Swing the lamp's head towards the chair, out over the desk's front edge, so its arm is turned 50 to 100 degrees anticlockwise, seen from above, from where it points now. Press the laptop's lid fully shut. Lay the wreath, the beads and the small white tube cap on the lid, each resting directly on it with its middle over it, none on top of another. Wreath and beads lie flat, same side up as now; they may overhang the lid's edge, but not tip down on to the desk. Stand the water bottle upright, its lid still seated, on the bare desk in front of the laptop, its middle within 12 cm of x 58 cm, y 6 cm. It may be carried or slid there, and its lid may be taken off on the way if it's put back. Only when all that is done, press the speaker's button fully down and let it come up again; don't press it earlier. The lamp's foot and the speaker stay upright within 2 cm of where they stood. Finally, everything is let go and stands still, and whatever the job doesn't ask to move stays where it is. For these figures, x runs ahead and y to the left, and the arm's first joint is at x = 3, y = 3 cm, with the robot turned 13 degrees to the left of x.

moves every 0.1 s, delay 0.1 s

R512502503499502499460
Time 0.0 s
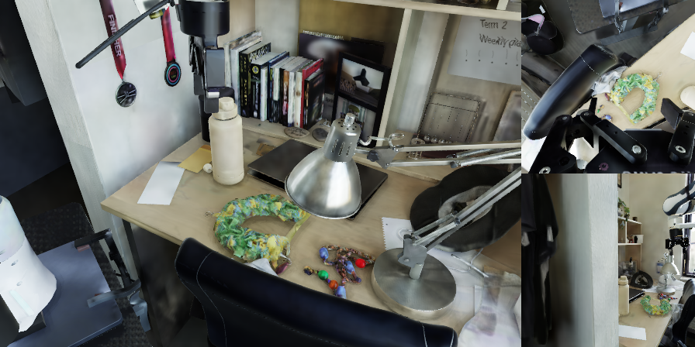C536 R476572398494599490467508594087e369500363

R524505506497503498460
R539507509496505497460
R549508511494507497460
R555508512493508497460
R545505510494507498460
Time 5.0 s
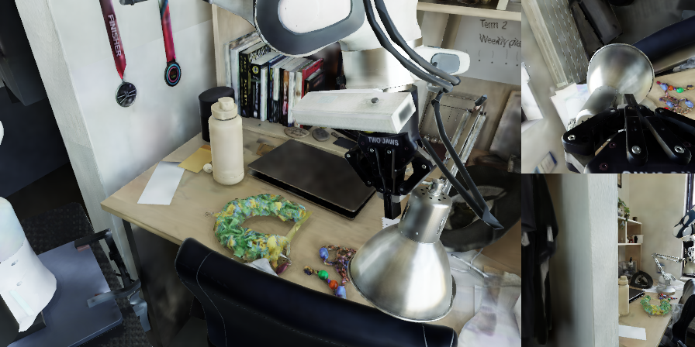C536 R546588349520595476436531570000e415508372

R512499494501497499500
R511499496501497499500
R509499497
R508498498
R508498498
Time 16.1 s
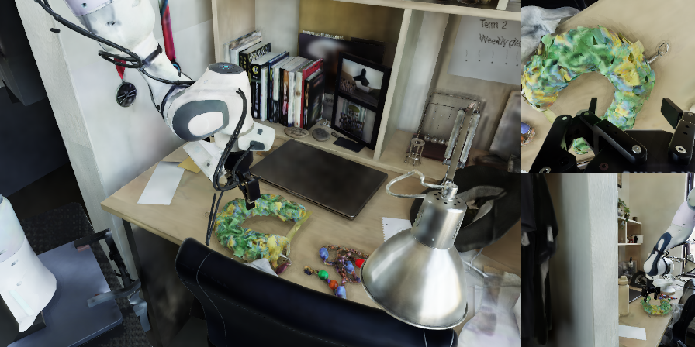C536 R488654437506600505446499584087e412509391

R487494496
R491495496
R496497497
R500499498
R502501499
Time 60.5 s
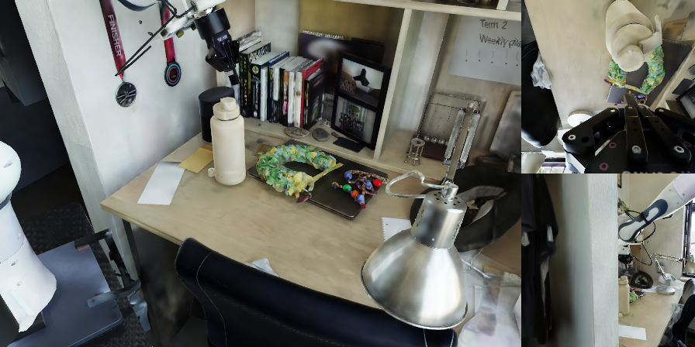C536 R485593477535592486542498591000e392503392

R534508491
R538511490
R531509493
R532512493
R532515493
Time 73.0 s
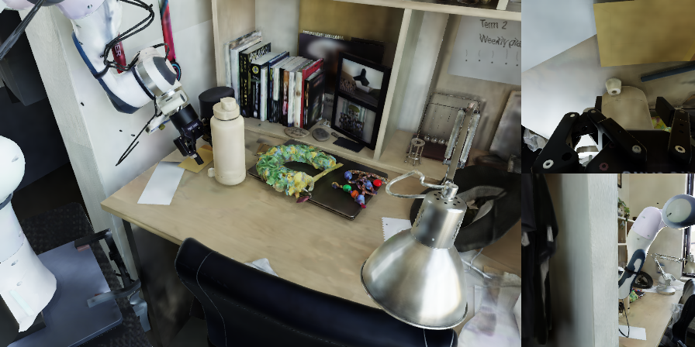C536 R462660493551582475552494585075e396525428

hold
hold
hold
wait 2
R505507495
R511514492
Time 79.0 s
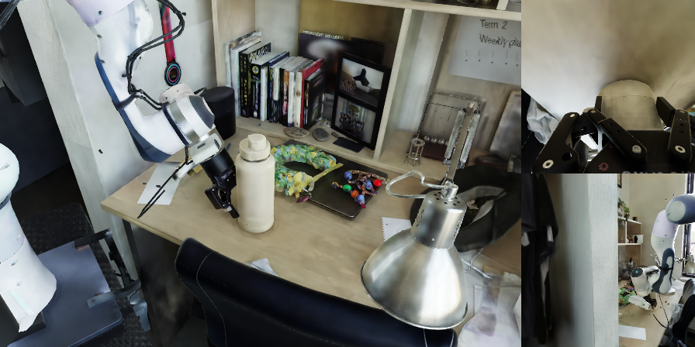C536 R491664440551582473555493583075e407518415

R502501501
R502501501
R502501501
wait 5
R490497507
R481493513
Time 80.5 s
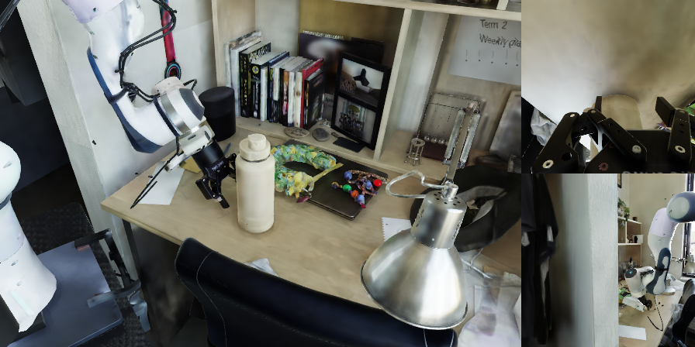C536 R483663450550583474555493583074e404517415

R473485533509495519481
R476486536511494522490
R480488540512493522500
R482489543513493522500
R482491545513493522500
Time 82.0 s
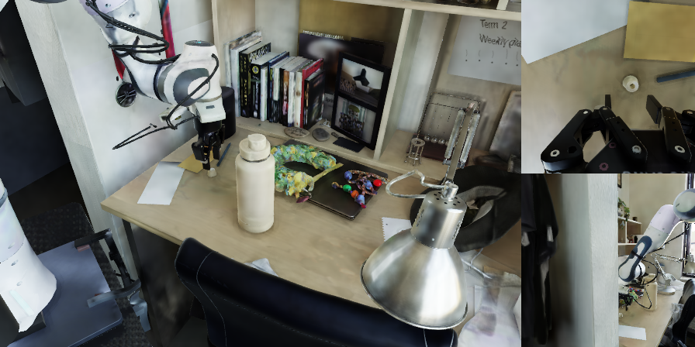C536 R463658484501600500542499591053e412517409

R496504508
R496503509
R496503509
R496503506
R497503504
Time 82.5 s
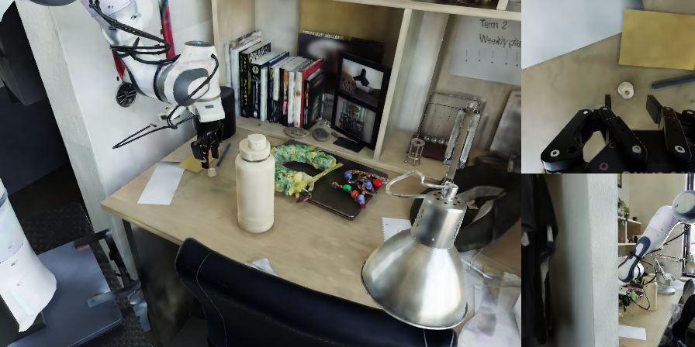C536 R462659487501600501541499591053e412518411

R498502502499503501500
R498501502499503501500
R498501502499503501500
R498501501499503500500
R498501501
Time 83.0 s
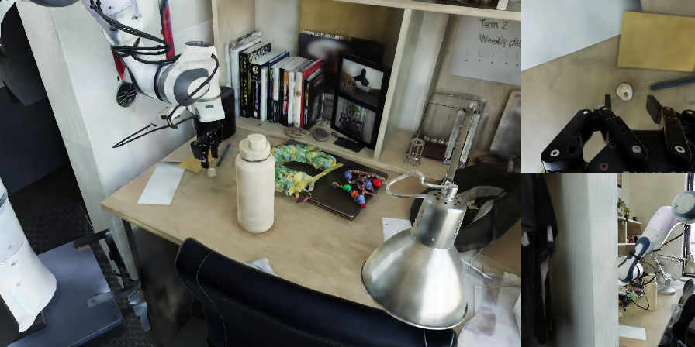C536 R461659488500600501541499591053e412519411

hold
hold
R502500499
R503500498
R502500499
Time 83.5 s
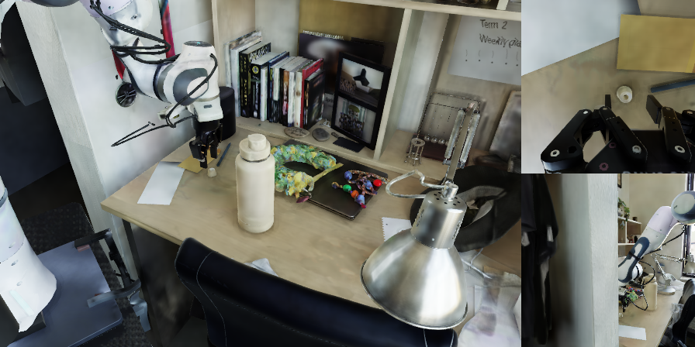C536 R461660488500600500543500590053e412519412

hold
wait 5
R500508499
R501517499
R501522499
R502525501
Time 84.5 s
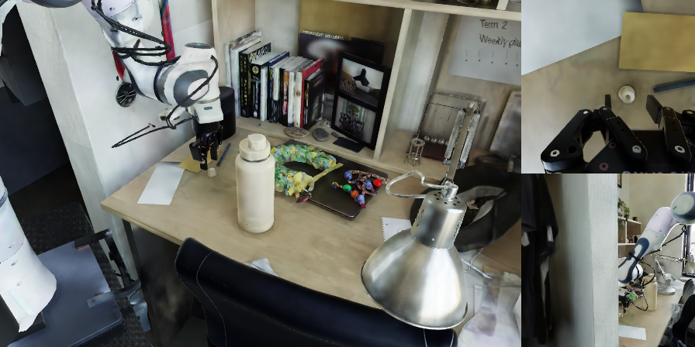C536 R461662487500600499543501590053e413520412

R503523503
R504520504
R504513505
R504507505
R504503505502499498460
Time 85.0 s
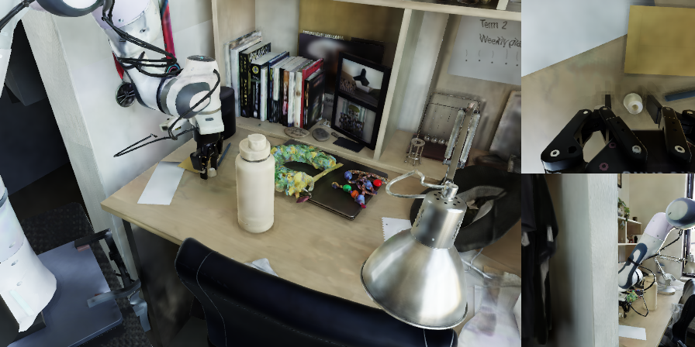C536 R460669486499600498544502590053e415523415

R504501504502499498460
R504500503502499498460
R503501502501499498460
R502501500501499499468
R501501500500500499475
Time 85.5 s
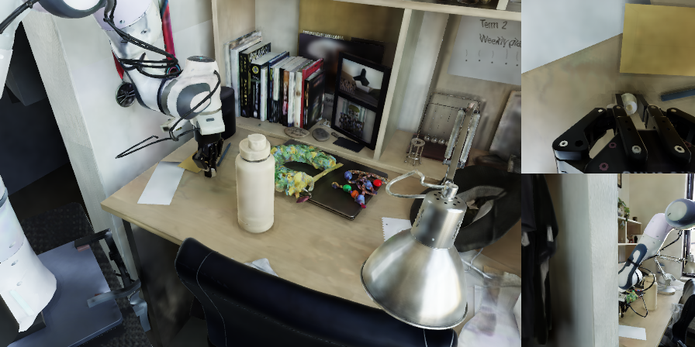C536 R461669488500600500543500590025e415524416

R500501499500500500475
R499501499500500500475
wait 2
R499501498
R499501498
R499491498
R499481498
R499470498
R499461498
R497464497
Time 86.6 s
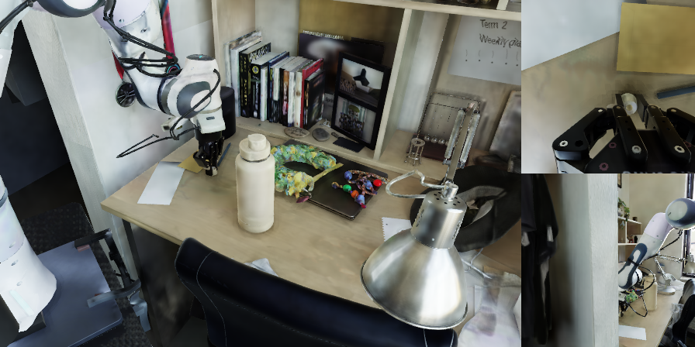C536 R462667489501600501543499590025e415523415

R495472494
R493481493
R491488492498500503490
R491490493498500503490
R492490493499500503490
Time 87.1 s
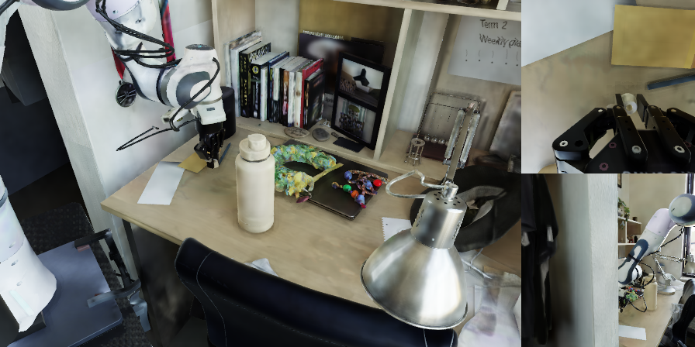C536 R463662489502600501543498590025e413520413

R493489495
R495491497
R497494498
R499498499
hold
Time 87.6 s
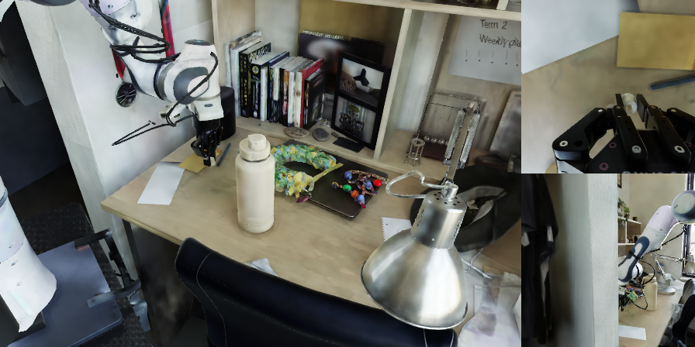C536 R461659488500600500544500590025e412518411

R501503500
R501502501
R501502502
R501502502
R501502502
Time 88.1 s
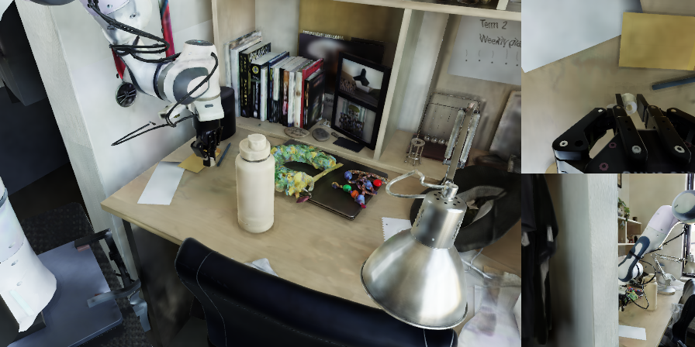C536 R461659487500600500543500590025e412518411

R501502502
R501502502
R501502502
R501502502
R501502502
R501502502
R501501502
R501501502
R502501502
R502500503
R503488503
R503476502500501499490
R519463501500502500490
R533452498499503500490
R543457494498504501490
R548466492498505501490
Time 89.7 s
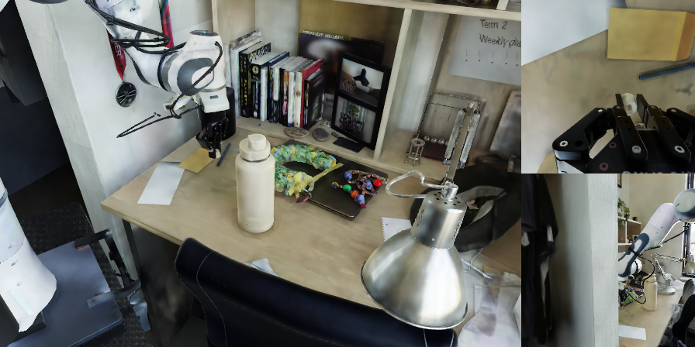C536 R467651490501600502545498589025e412517410

R548478492497505501490
R532489494497503501490
R532496497497503502490
R535500499498503502490
R543500499498503502490
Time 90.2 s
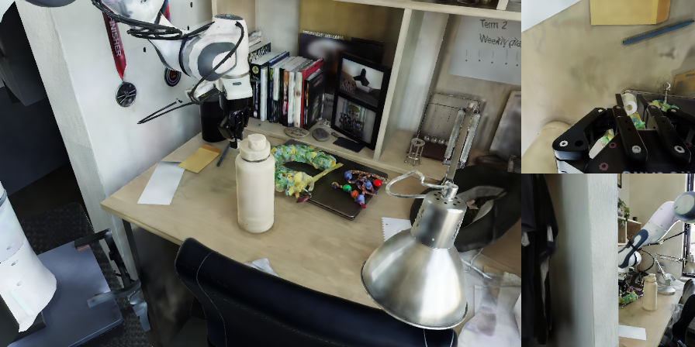C536 R483644488501600502549497587025e415518408

R535500498498503502490
R537500498497503502490
R540499499497503502490
R545498500497504501490
R535499499498503501490
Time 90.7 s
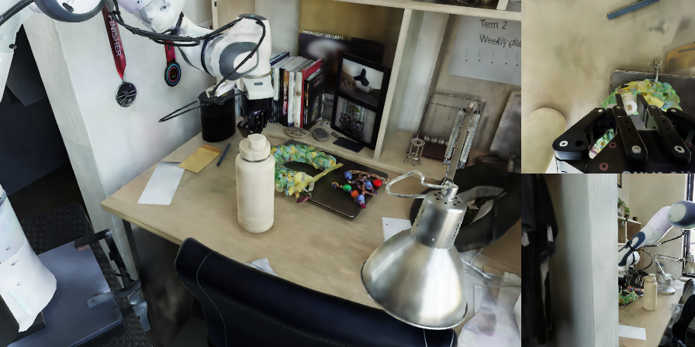C536 R497643488501600502553498585025e421524410

R537500498498503501490
R539501496498503502490
R545500495498504502490
R536500496498503502490
R537501494498503502490
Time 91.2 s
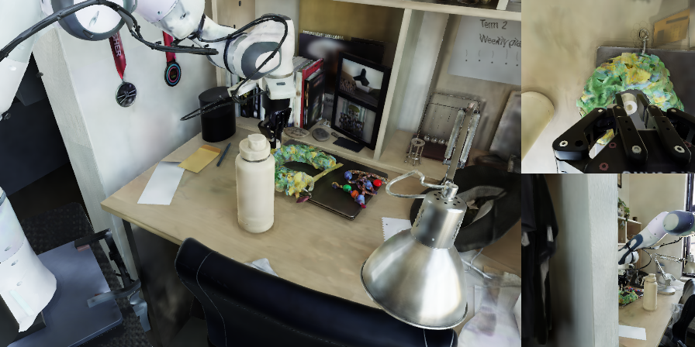C536 R511643488501600502557497582025e428531412

R539501492497503502490
R544501490497504501490
R535501493498503501490
R535503489
R535504484
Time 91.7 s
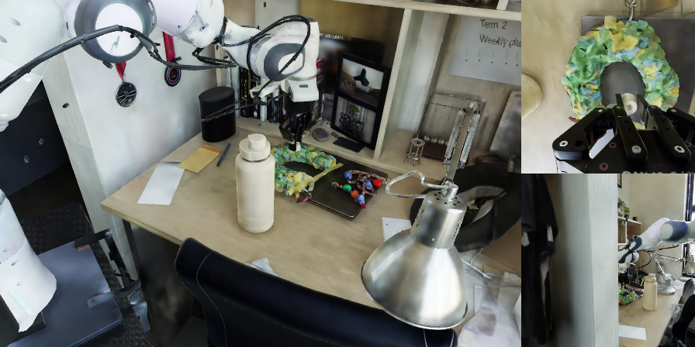C536 R525644485501600502561498580025e434540413

R540504479
R531502484
R528504479
R525506474
R526507467
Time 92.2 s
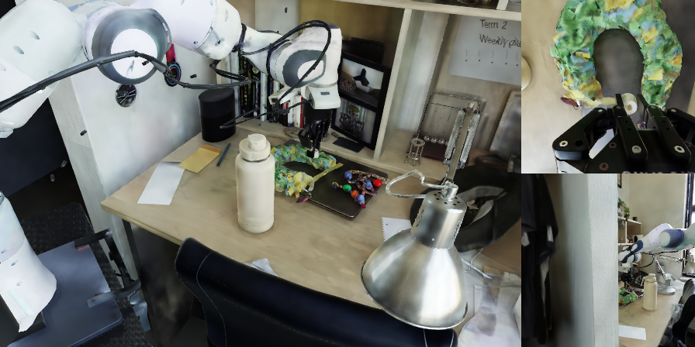C536 R537645478501600502561497579025e440547412

R519505473
R517506470
R515508467
R516510462
R512507471
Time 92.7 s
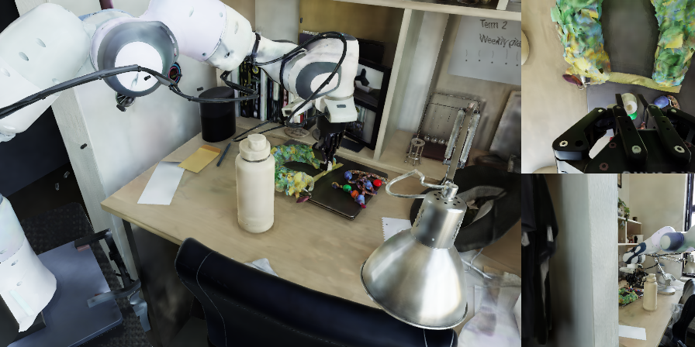C536 R545649467501600502561498579025e444551408

R512512471
R511515473
R510515477
R508519484
R506520490
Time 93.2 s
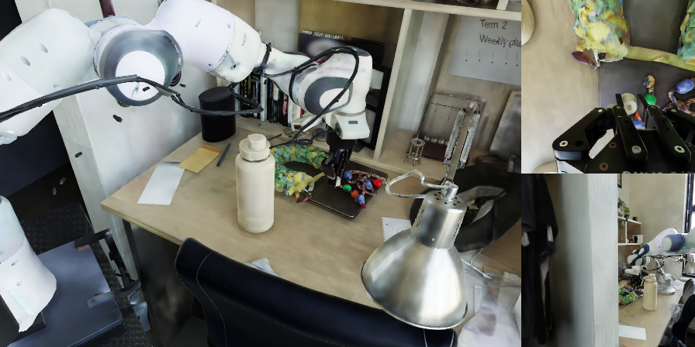C536 R550654457499600501561499579025e446553405

R504520495
R503518497
R504512498
R504509498
R504507498
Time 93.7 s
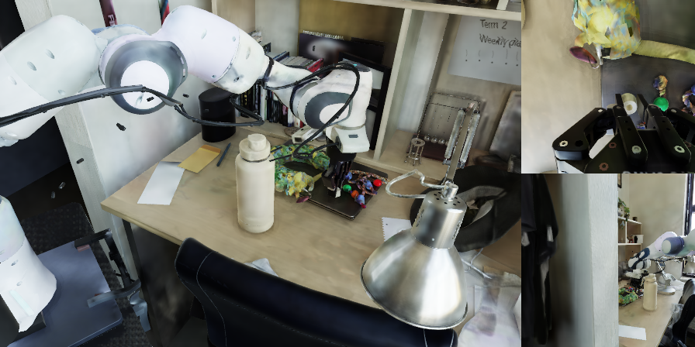C536 R550661455499600501561500579025e448556405

R504507498
R504508498
R504509498
R505508498
R505505498
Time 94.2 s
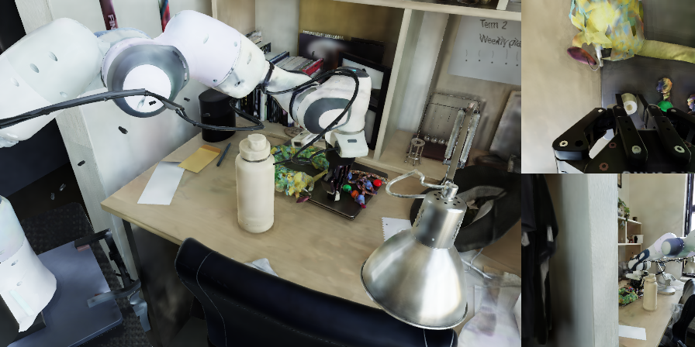C536 R550664455499600501561499579025e448557405

R505502498
R505500498
R504500498
R504500498
R503501498
hold
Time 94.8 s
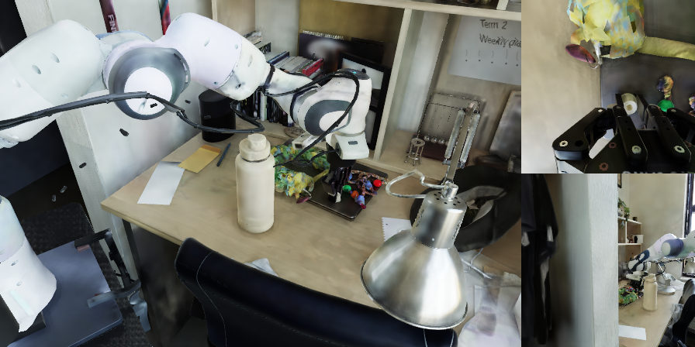C536 R551665454500600501561499579025e449558405

hold
hold
hold
hold
hold
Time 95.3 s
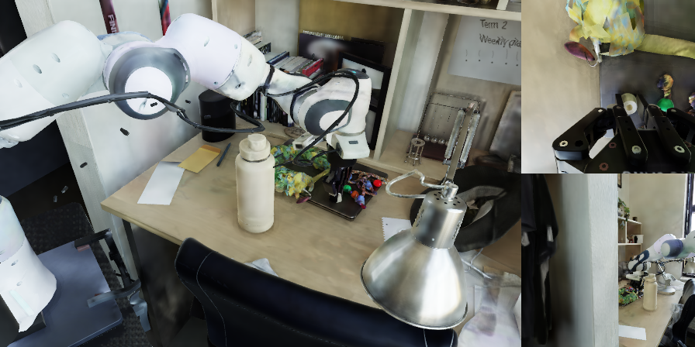C536 R551665454500600500561500580025e448559405

hold
hold
R499500500500500500517
R499500500500500500517
R499500500500500500517
R499500500500500500511
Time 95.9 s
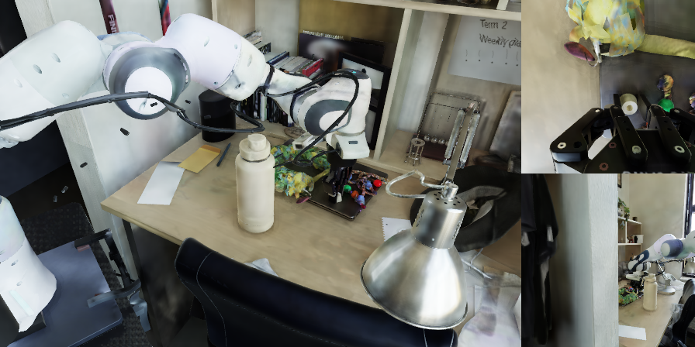C536 R551665454500600500561500580035e448559406

hold
R500498500
R500498500
R500498500
R500498500
R500498500
R500498500
R500498500
R500486500
R500474500
R498453501
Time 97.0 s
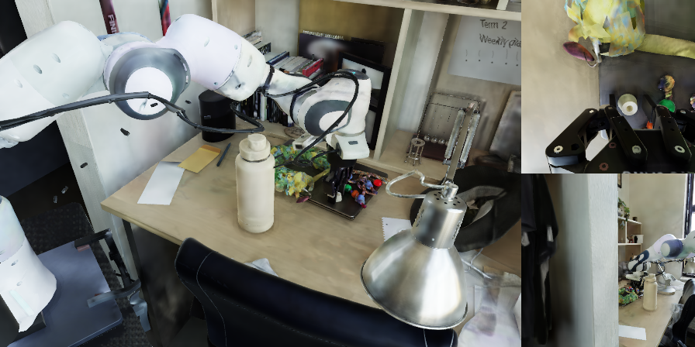C536 R551664455501600501561499580042e448558406

R494436502
R482433515499499503460
R472437528498499503460
R466457537498498503461
R463475540498499503470
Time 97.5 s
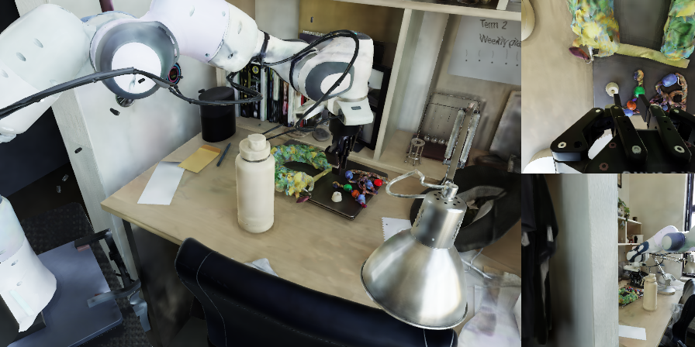C536 R551643461503600502559497581025e445550406

R464488537498499503479
R472496521498500503488
R473496518498500503500
R472493519498500503500
R468490525498500503500
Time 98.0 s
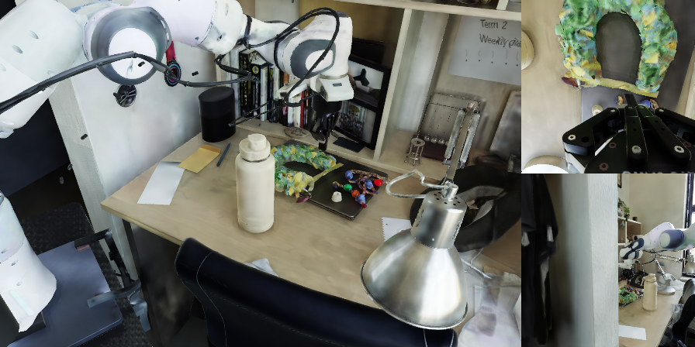C536 R542638476503600502555497583000e440547411

R472491519497500503500
R470490521497500503500
R468490521497500502500
R466489524497500502500
R471491516497500502500
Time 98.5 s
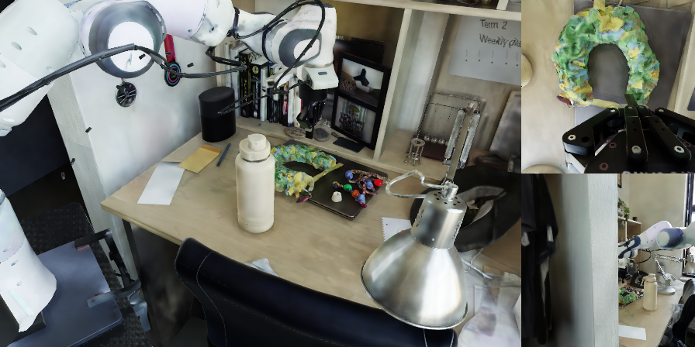C536 R533635488502600503553497585000e437546415

R469491516497500502500
R467491515496499502500
R462491518496499502500
R468492512496500502500
R466492512496500501500
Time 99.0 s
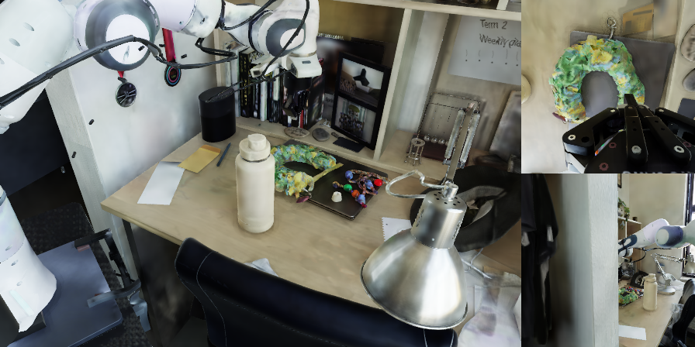C536 R523632499501600504551496586000e433544419

R464492511496500501500
R460491514496499501500
R467492508496500501500
R465492508496500500500
R463492509496499500500
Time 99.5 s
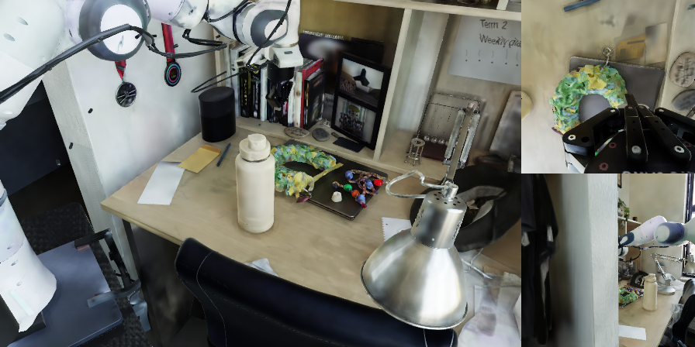C536 R512630508500600503548497588000e428541421

R459491512496499500500
R467493507497500500500
R466493508497500500500
R465493509497499500500
R461492512497499500500
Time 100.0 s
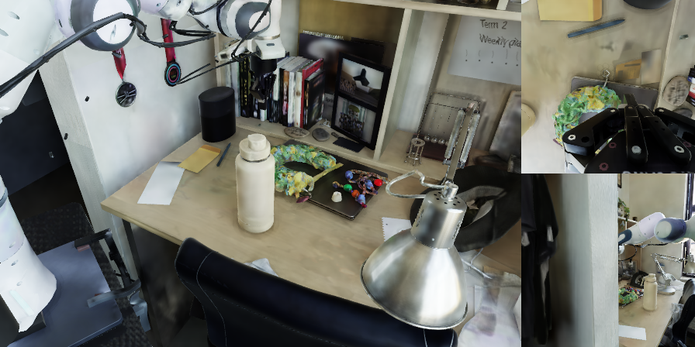C536 R499627516500600503546498589000e423538423

R468493508497500499500
R467493509497500499500
R466493510497499499500
R462492513497499499500
R470493507497500499500
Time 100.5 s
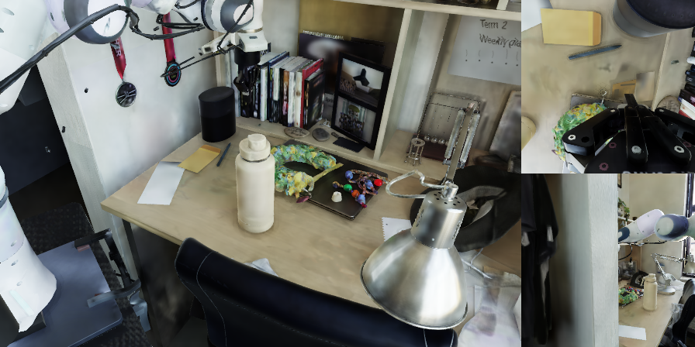C536 R487625524499600503543498590000e419536425

R468493508497500499500
R467492509496499499500
R463492512496499499500
R470493507496500500500
R470493508496500500500
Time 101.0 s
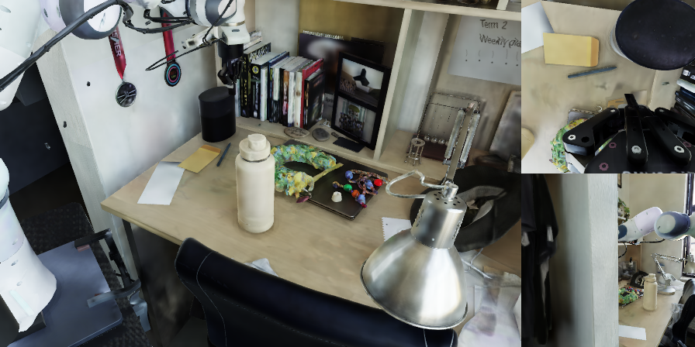C536 R475623532500600503540497592000e415535428

R473493507496500499500
R475493508497500499500
R477493507497500499500
R481494506497500499500
R489495501496501499500
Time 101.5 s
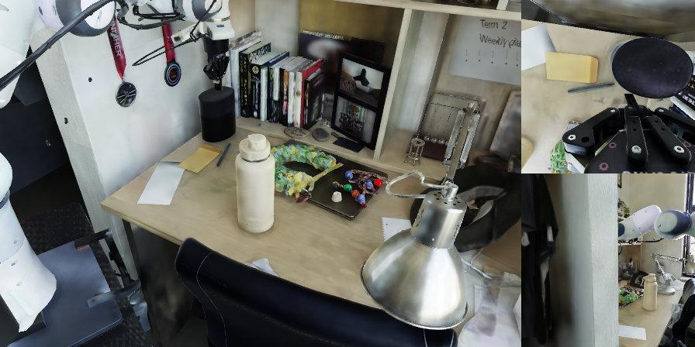C536 R464622538499600503538497593000e411534429

R493499499496501499500
R495502498496502499500
R496505498497502499500
R495507499497502499500
R495509500497501499500
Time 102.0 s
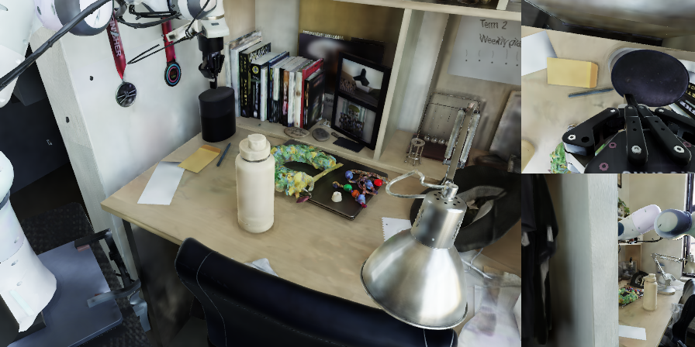C536 R461621539499600503537498593000e410534430

R495510500497501499500
R496510500497501499500
R498508500497502499500
R500506499498502499500
R501504499498502499500
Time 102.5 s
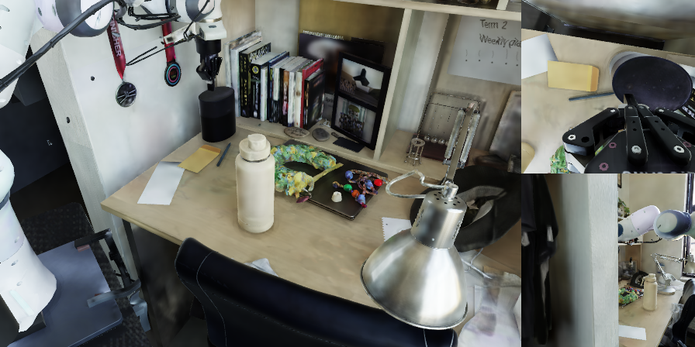C536 R458623540499600502537499593000e409535431

R502503499
R502503499
R502503499
R501502499
hold
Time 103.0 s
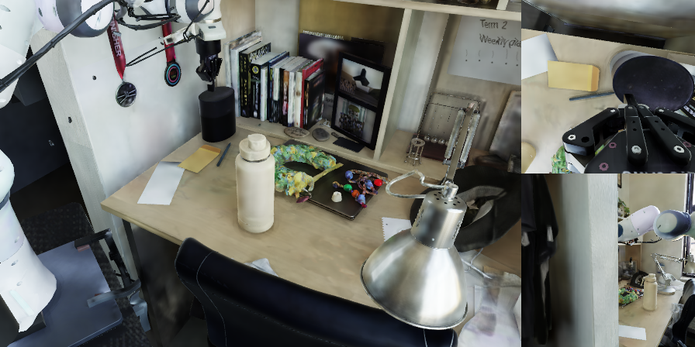C536 R459624540500600501538499593000e409535431

hold
hold
hold
hold
hold
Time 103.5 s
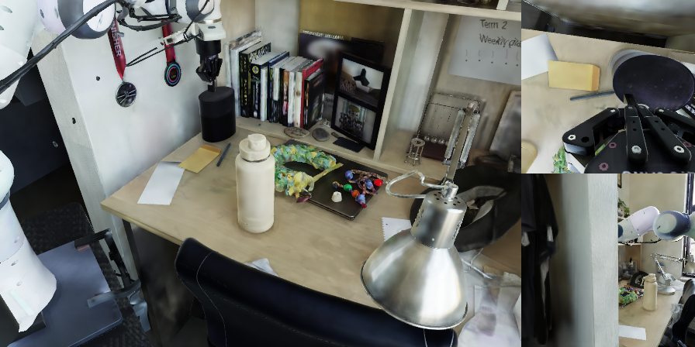C536 R459624540500600500538500592000e410536431

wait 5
R497504505
R493507511
R493511511
R495514509
R497516506
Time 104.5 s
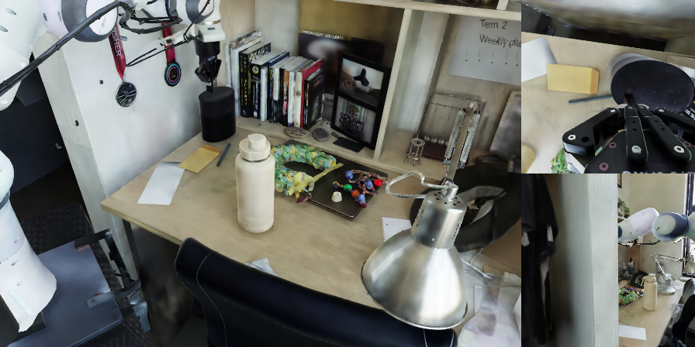C536 R457626541499600500538500593000e410538432

R499516505
R500511505
R501509505
R501508506
R502508507502501498500
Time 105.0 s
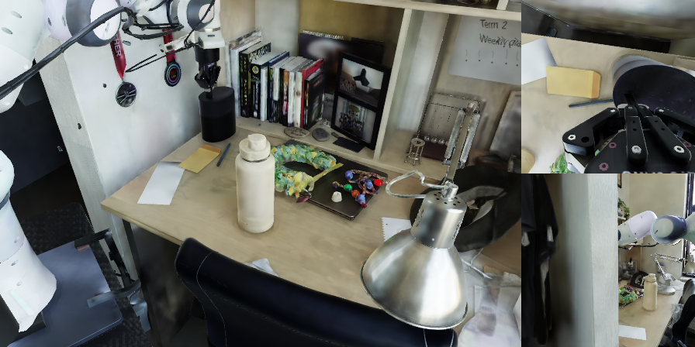C536 R456631541498600498538502593000e410540434

R502510507502501498500
R502511506502500498500
R502512506502500497500
R502512506502500497500
R501512506502500498500
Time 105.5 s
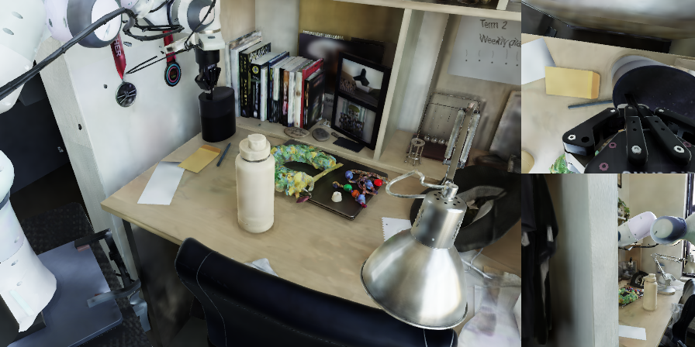C536 R457632541498600498538502593000e410540434

R501512506502501498500
R501512506
R501512506
R501512505
R501512505
R501512505
R501500504
R501489502
R501475501
R500462499
R499451497501500499540
R497446495500500499540
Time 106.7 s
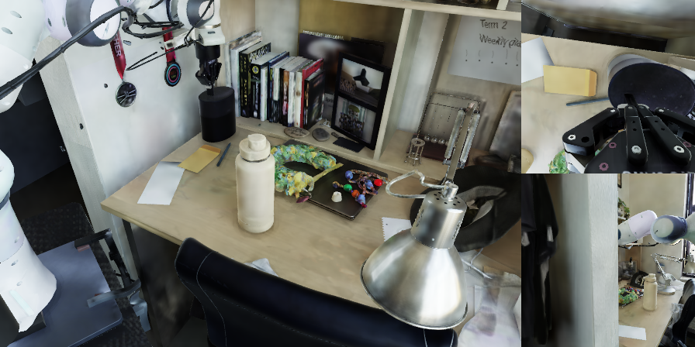C536 R457627542500600500538500592001e410539434

R497449495500500499540
R496454496500500500540
R495470497500500500540
R495484498500500500540
R495494498500499500540
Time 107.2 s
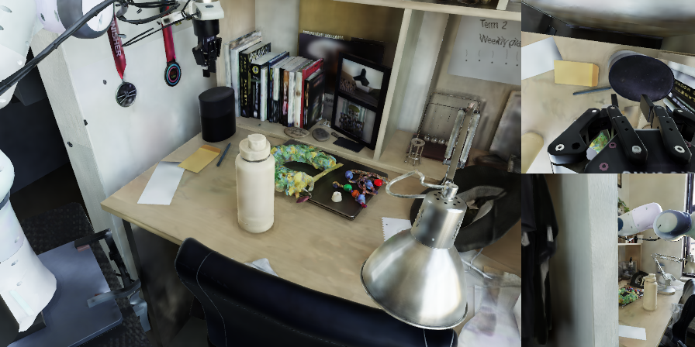C536 R458611541501600500539500592041e409535431

R494498498500499500540
R495498498500499500532
R495498498500499500524
R495498498500500500515
R497498497500500501506
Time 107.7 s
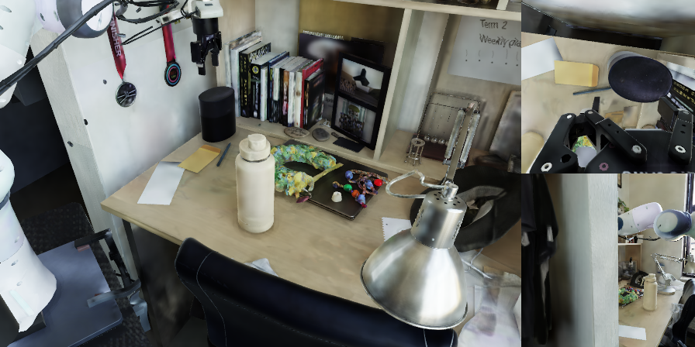C536 R457610542501600500538500592084e409535431

R498499496
R499499496
R499499497
R499500498
hold
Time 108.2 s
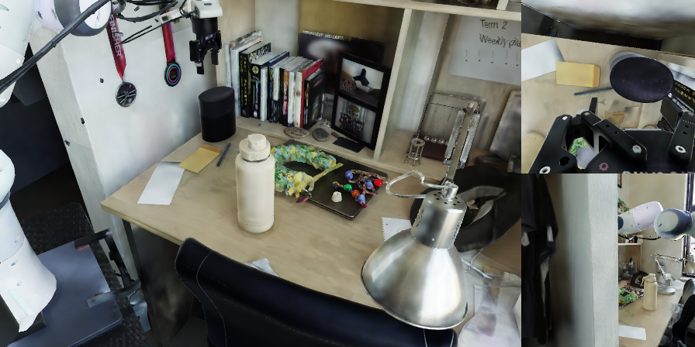C536 R457609541500600500539500592087e408535431

hold
hold
hold
hold
hold
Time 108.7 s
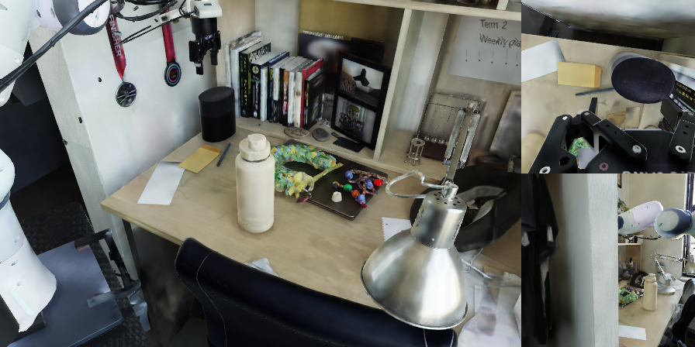C536 R457610541500600500539500592087e408534431

hold
hold
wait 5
R501510504500500499460
R501520506500500499460
R501531507500500499460
